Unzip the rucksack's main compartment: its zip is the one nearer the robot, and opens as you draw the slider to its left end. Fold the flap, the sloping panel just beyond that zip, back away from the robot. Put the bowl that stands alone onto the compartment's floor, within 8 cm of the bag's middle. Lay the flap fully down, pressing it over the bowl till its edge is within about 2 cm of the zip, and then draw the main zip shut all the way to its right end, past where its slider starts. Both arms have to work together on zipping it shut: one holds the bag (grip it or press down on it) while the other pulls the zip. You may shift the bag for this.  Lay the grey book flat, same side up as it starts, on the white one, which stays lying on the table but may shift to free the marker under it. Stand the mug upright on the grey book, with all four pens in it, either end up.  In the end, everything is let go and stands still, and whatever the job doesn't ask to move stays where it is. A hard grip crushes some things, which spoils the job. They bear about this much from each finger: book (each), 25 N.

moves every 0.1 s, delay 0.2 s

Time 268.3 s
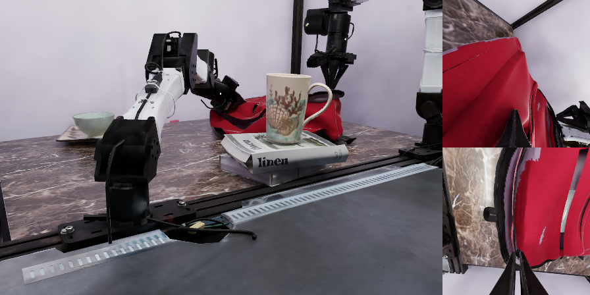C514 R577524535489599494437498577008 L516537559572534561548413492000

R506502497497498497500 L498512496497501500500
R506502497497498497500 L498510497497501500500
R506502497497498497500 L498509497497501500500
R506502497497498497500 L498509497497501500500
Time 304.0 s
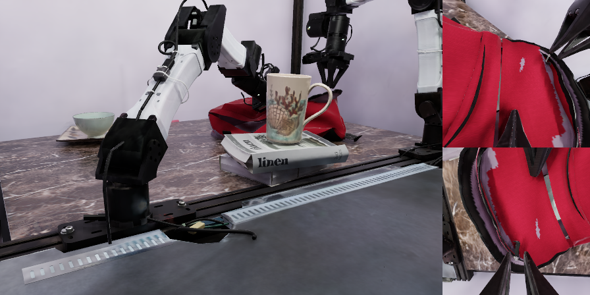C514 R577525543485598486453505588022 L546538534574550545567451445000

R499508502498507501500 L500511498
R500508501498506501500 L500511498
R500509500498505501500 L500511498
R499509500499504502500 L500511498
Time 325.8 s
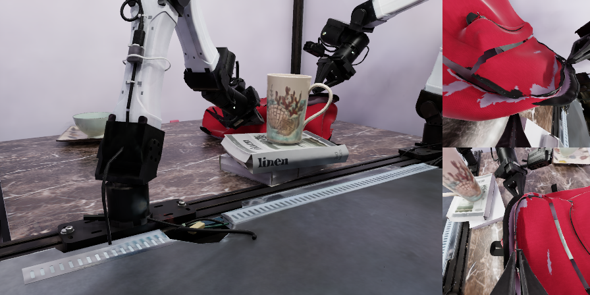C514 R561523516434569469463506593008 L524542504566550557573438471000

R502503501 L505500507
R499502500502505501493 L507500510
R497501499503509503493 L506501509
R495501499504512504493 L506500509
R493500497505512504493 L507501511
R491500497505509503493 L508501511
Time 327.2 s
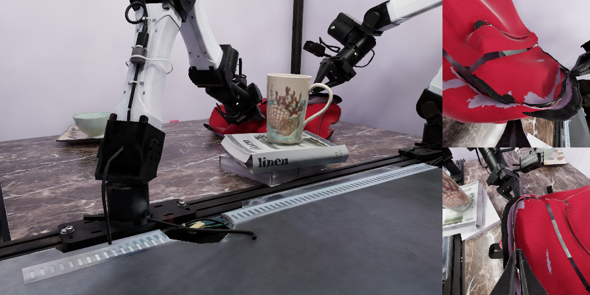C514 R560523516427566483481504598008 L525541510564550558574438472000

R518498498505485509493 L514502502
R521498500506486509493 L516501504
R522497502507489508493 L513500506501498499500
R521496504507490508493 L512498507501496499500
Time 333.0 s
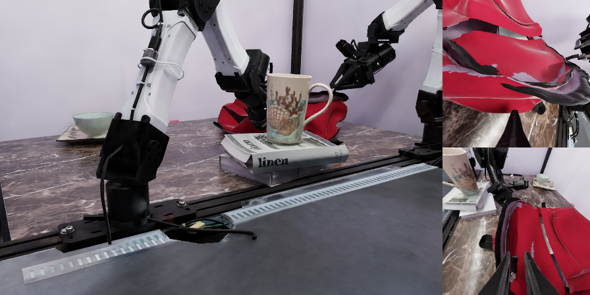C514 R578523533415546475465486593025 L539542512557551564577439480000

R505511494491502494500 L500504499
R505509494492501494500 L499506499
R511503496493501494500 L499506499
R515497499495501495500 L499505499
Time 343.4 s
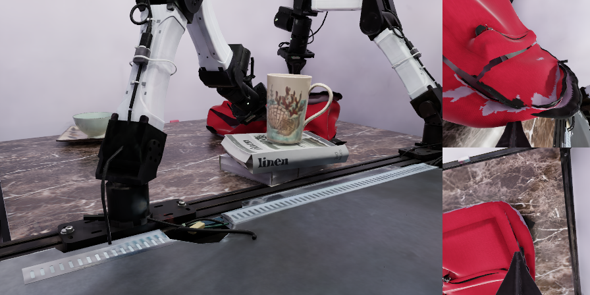C514 R556521588491595529595499532000 L529541512558550564576438480000

hold
hold
hold
hold
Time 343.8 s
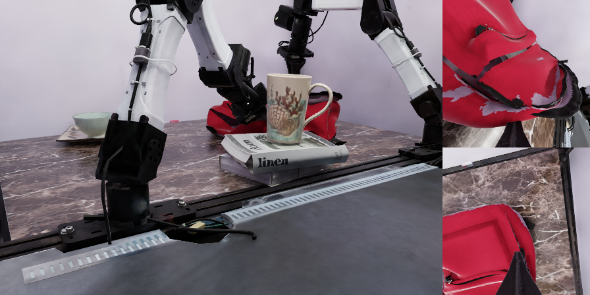C514 R556521588490595531595499532000 L529541512558550564576438480000

R492506511503496501500
R483512522505492502500
R475517532508488503500
R476521531506488502500
R482536527505487502500
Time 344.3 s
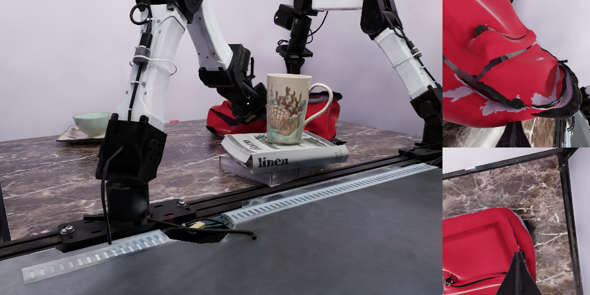C514 R553520591487593535593499536000 L529541512558550564576438480000

R489547521503486502500
R494552517502485502500
R495545511501491503500
R493532509502497504500
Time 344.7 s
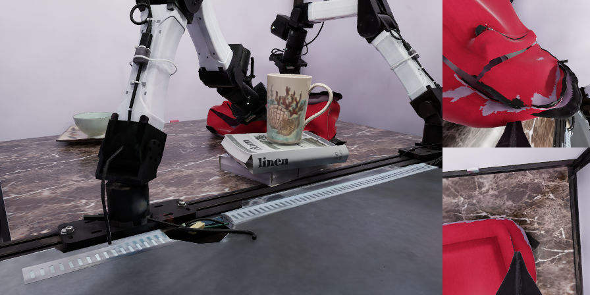C514 R552535596486593534589497545000 L529541512558550564576438480000

R491529499499500503500
R492529491497501501500
R489522484495502500500 L501499497501501499500
R485517477494502499500 L502498495
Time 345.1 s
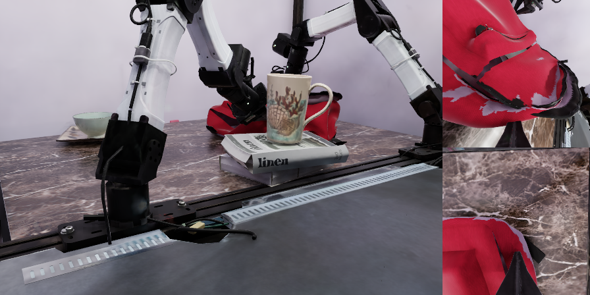C514 R553545597486593534589497546000 L529541512558550564576438480000

R476514473494500499500 L502498491502501499500
R469514469493499499500 L501499489
R463514465492497500500 L501500486501501499500
R461516464491497500500 L502495485
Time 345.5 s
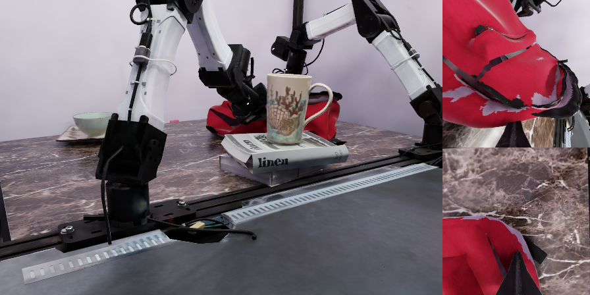C514 R552545596490593536591494541000 L529542511558551564576438480000

R464519465490495499500 L504491485503502499500
R466525463489493497500 L505489484503502499500
R484520464486489494500 L505487485503502499500
R502513465484486492500 L505486485503502499500
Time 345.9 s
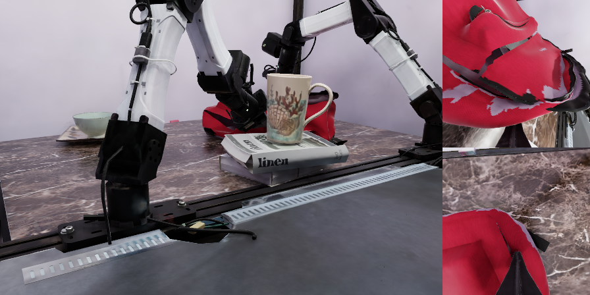C514 R542542591487592537590495544000 L529546506559553561576438480000

R515503464483484492500 L504485489504502498500
R521491465484483493500 L503484492504501498500
R523478466485483495500 L503483495505501498500
R519473472488485497500 L504482496505501498500
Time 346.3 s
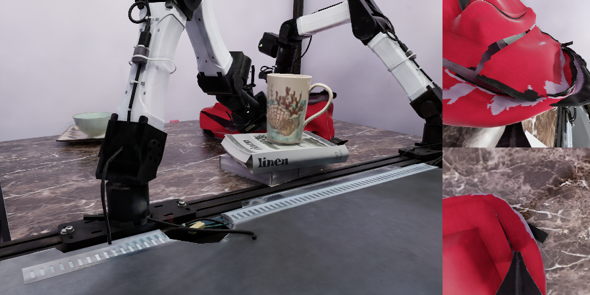C514 R545542585490595528585493552000 L529547504559554561576439480000

R518464478493484499500 L504482496504501498500
R516460484496483501500 L504483496504501498500
R516455486497482502500 L504484496504501498500
R510464488498485502500 L502490498503501499500
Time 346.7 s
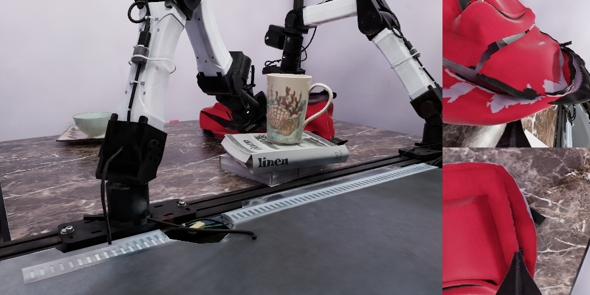C514 R551532579488597521577495564000 L530544504560551562576438478000

R507466488500481503530 L501498499
R506470485501476503530 L499503500
R507477480501471502522 L499504499
R510482476501469501500 L499504499
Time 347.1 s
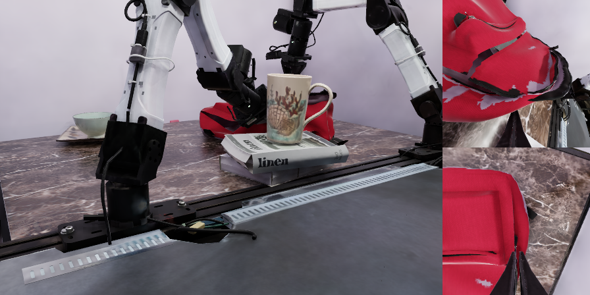C514 R553522578483596523568495573028 L530541503561549563575438476000

R512493471499468498500 L499504500
R510500470498467497500 L499503500
R510504469497467496500 L499503500
R510505467496467496500 L499503500
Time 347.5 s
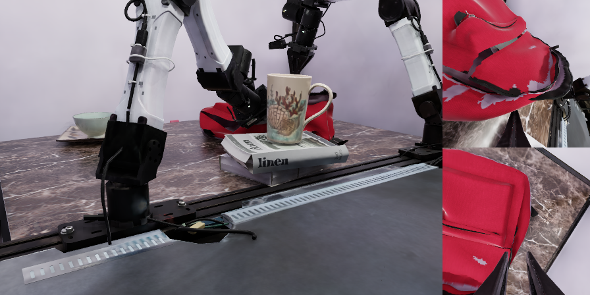C514 R557516571478595521546491588029 L530541503561549562575438476000

R511504465495467496500 L499503500
R512502464495467496500 L499503500
R513503462494467495500 L499503500
R513503462494467495500 L499503500
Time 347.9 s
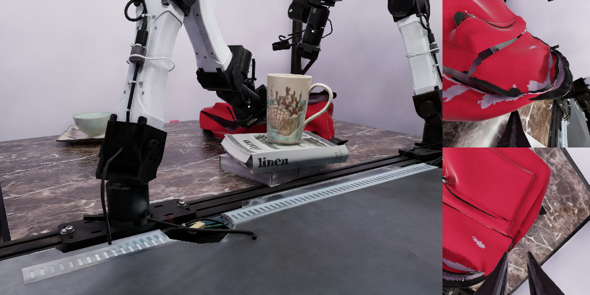C514 R561516564477596515520489597029 L530541503561549562575438476000

R513504461494467495500 L499503500
R513504460493466495500 L499502500
R512504459493466495500 L499503500
R510503458493466495500 L499502500
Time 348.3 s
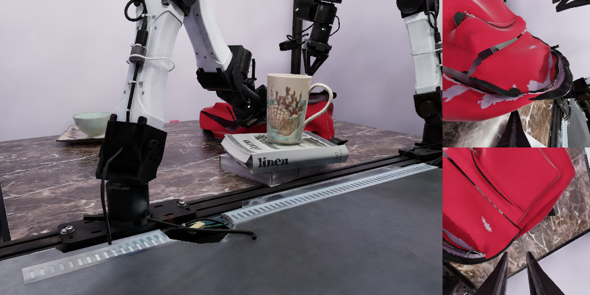C514 R567515557479597510493489599029 L530541503561549562575438476000

R509504458492468495500 L500502500
R509504459492470495500 L500502501
R506504467492477496500 L500502500
R506504469492480497500 L500502501
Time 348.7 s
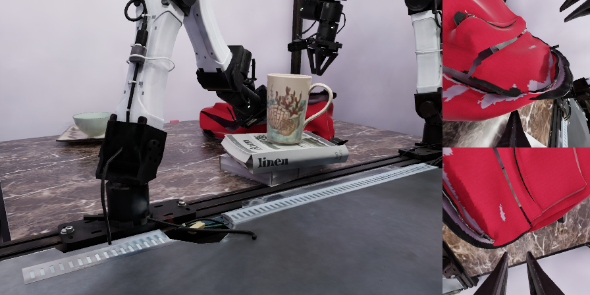C514 R571514549482598504464490593029 L530541503561549562575438476000

R504504471493483497500 L500502500
R504505470492484497500
R502504474493487498500
R502504477493489497500
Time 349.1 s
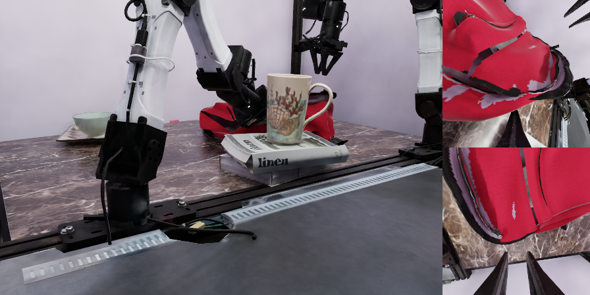C514 R572514545483599502453490588029 L530541503561549562575438476000

R503504478492490497500
R503504477492489497500
R504504476492489497500
R504504475493489497500
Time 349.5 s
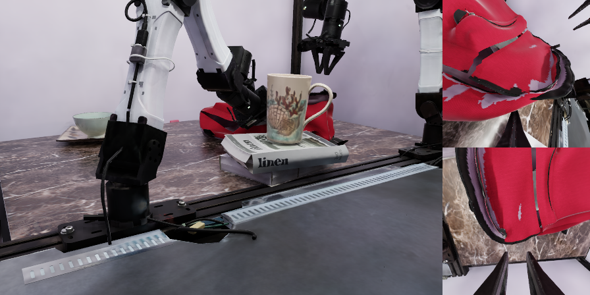C514 R573514542484599501447490584029 L530542503560550562575438476000

R502504478493491497500
R501505481493493497500
R501505485493494497500
R501506486493495497500
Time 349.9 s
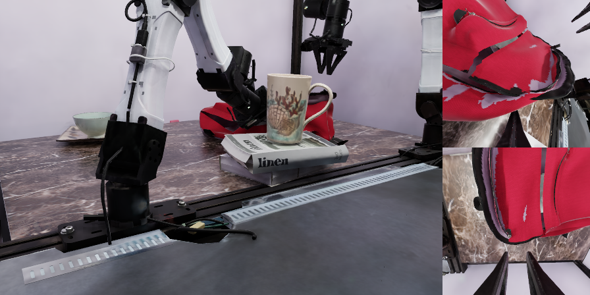C514 R573513540484599500442491581029 L530542503560550562575438476000

R501506486493496497500
R501506486492496497500
R501506487493497498500
R500505491494498498500
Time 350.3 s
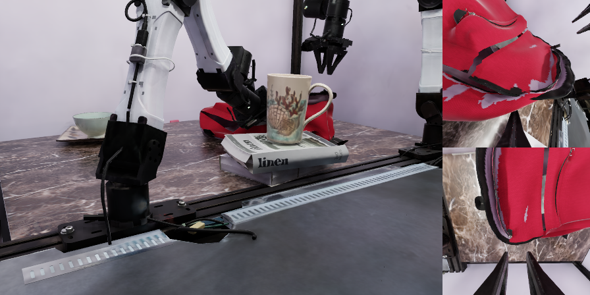C514 R574513539485599499441492580029 L530542503560550562575438476000

R499505494496499499500
R498504497497499499500
R498503500
R499502501
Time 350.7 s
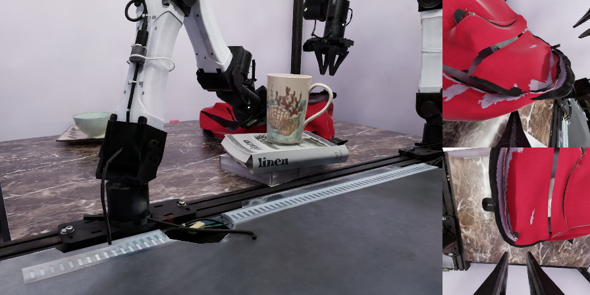C514 R574514536486599494439496579029 L530542503560550562575438476000

hold
R500499502
R500498502
R500498502
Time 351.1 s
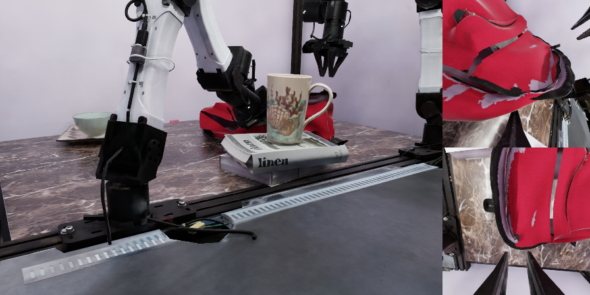C514 R574515536487599493439498579029 L530542503560550562575438476000

R500498502
R500498502
R500498502
R500499502
R500499502
R499508501506500494495 L503500502
R498516500510500488495 L506500503
R498516500511500488500 L506500503
R500521501510502487500 L509498505
R502522506510504489500 L511496504
R502521507510505490500 L512496504500501499500
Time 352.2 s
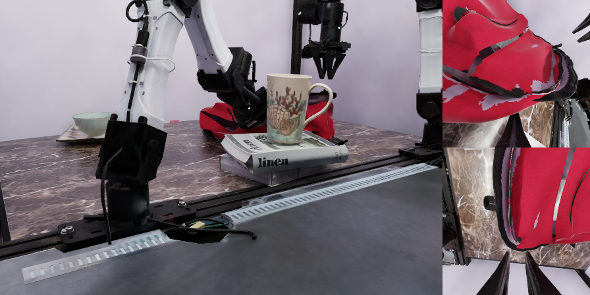C514 R573518534497600499435499576025 L531543504560550562576439477000

R500520506508504493500 L510497502
R499517506506504496500 L507498501
R500515506505503497500 L505498500
R499515505504503498500 L505497500
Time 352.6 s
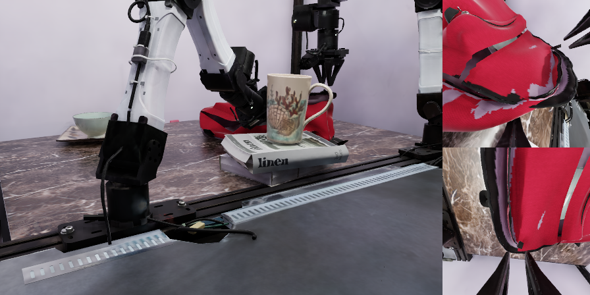C514 R573522534503600503436499577025 L532543505560550562575439476000

R499515504503502498500 L505497500
R499515504503502499500 L504498500
R499512503503502499500
R499509503503502499500
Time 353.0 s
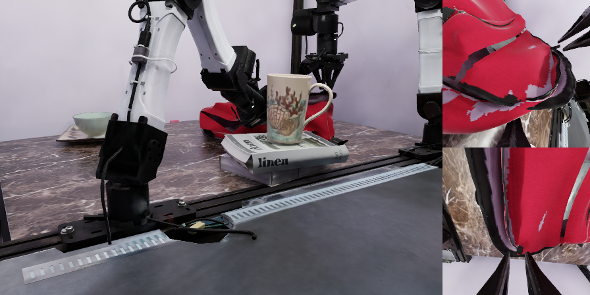C514 R573525534503600504437499577025 L533542505561550562575438476000

R499506503503502499491
R500505503503502499491
R500506503503502498485
R500505503503502498487
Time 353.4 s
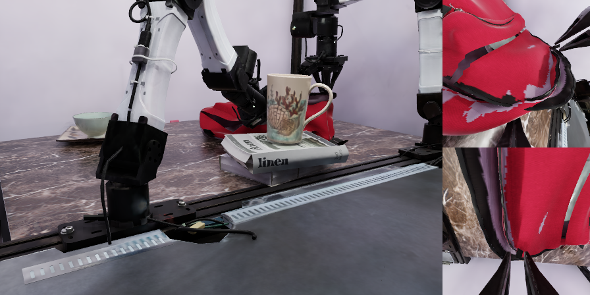C514 R573526534503600504437499577017 L533542505561550562575438476000

R500505502502502498490
R502504500501502498492
R503504500500502498495
R502504499499501499495
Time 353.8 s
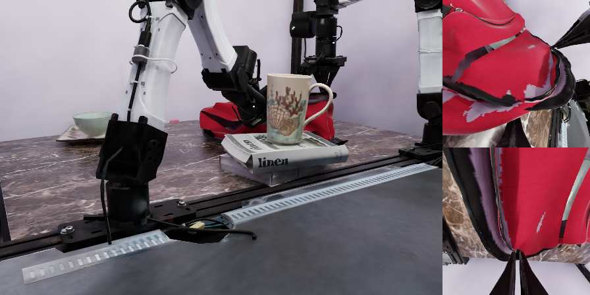C514 R573526535504600507437497578008 L533542505561550562575438476000

R501503499
R501502498
R500502498
R500502498
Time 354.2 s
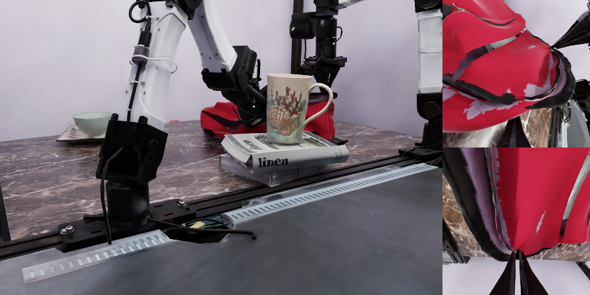C514 R573527536505600508438496578008 L533542505561550562575438476000

R500502498
R500502498
R500501498
R500501498
R500501498
R499501499
R499501499
R499501499
R499501498
R492499492494497507492 L500500501
R484497485489494513492 L501500502
R485495484484492519492 L502500502
R487492482479490524492 L503501503
R488490481477490528492 L502501501
R488488480477491529492 L502502500
R487488479479491528492 L501502500
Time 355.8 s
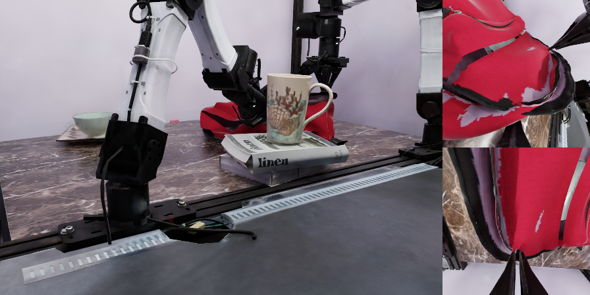C514 R574526536492600497437498578008 L534542506561550562575438476000

R486486478481491526492
R488486482484494523492
R492486486486497520492
R495487489491501513492
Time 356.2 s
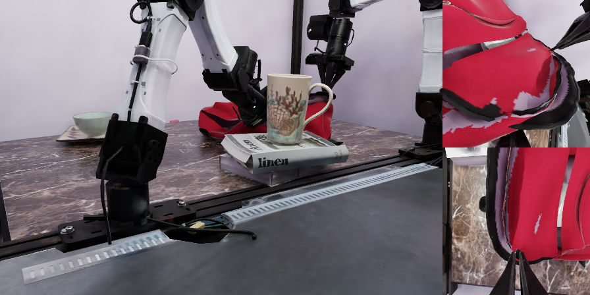C514 R573526534471593478436498577008 L534542505561550561575438476000

R496488489495503507492
R494487487499503502493
R494487485501503500493
R491485481502502500493
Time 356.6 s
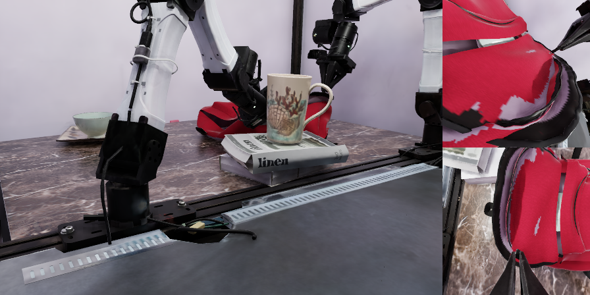C514 R572525532463588472439500580008 L534542505561550561575438477000

R489484479502502500493 L501498500
R489484479503501500493 L501498501
R489485480503501501493 L501497501
R492488485503500501493 L501497501
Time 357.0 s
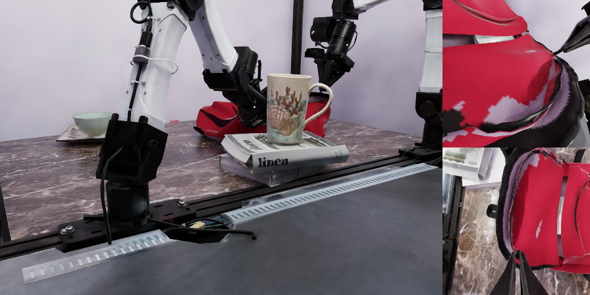C514 R569524528463589472441500581008 L534543505561551561575438477000

R493489487503499501493 L501497501
R494490488504498501493 L501497501
R494491488504498501493 L501497501
R494491487504497501493 L501497501
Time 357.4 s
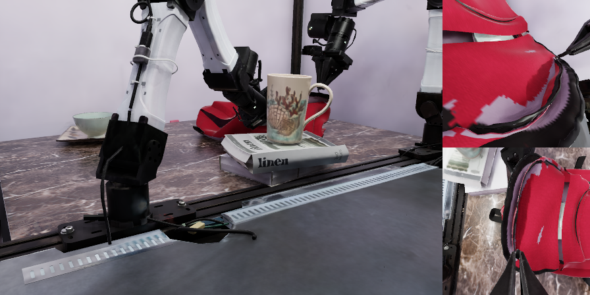C514 R567522525462589473442500581008 L534543505561551561575438477000

R494492487504497500493 L501497501
R495493487504497500493 L501497501
R496494489504497500493 L501497501
R498495492504498500493 L500497501
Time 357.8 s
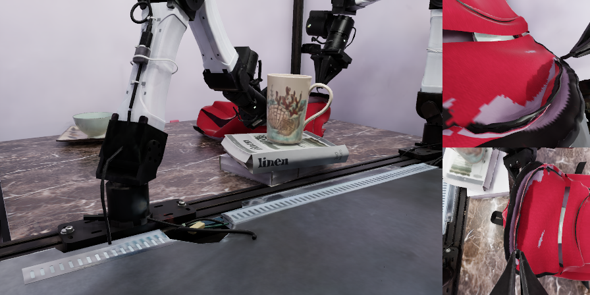C514 R565521522462588473441500581008 L534543505561551561575438477000

R500496495504498499493 L500498501
R500496496504498499493 L500498501
R501496496504498499493 L500498501
R501496496504497499493 L500498501
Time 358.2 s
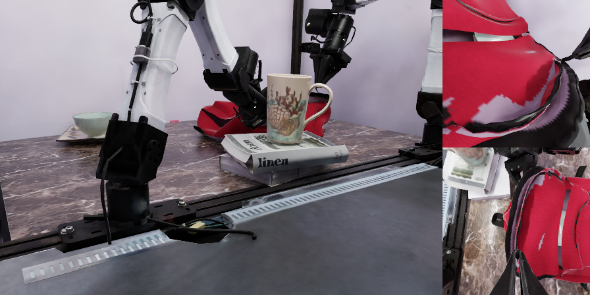C514 R564521521462588473441500581008 L534543505561551561575438477000

R501496496504497500493 L500498501
R501496496504497500493 L500498501
R501496496504498500493 L500498501
R501497498503499500493
R501497500
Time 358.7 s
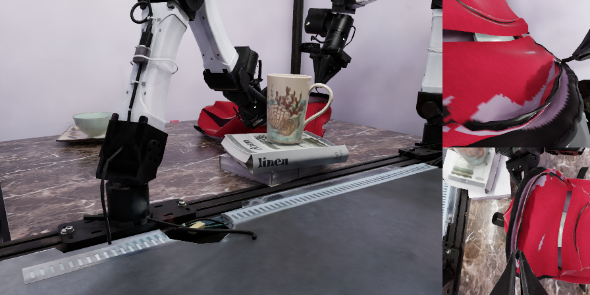C514 R564521520463589473440499580008 L534542505561550561575438477000

R501497500
R501497501
R501497501
R501497501
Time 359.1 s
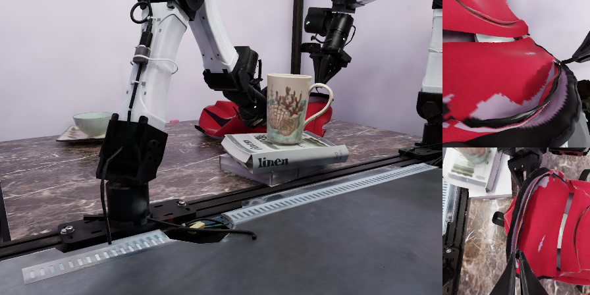C514 R564521520463589474439498579008 L534542506561550562575438476000

R500497502
R500497502
R500497502
R500497502
R499499502 L491499494500503500500
R498501502 L483497488500506499500
R499504501 L472498482495505496500
R500506499 L464500476490504493500
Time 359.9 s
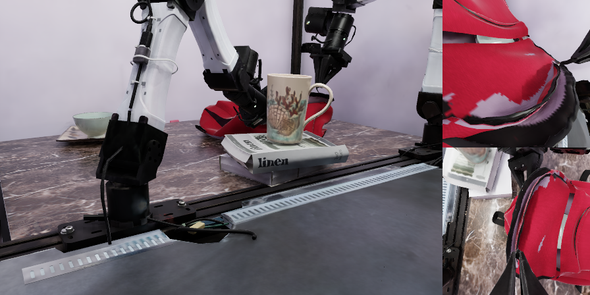C514 R564521520463589474439498579008 L533542505562549561574437475000

R500506499 L469496476484501489536
R499506500 L479494476479500485536
R498506502 L490493477476499481525
R497506502 L493496478472499480500
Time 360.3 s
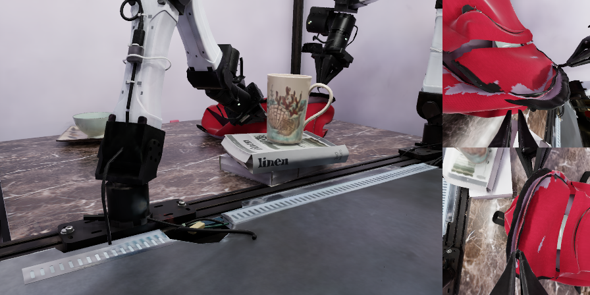C514 R565521519463589475440497580008 L524538504565546560568430480035

R497506502 L494496480471498479500
R497506502 L494495481471498478500
R497506502 L495490483472498477500
R497505502 L496485485473499476500
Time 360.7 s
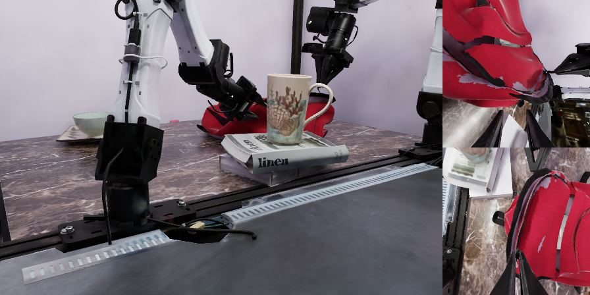C514 R565521519463589475440497580008 L523535502573543553551414500036

R497506502 L496482487474499476500
R497505502 L496479488475499475500
R497505502 L496476490477499475500
R498505502 L497474491478499475500
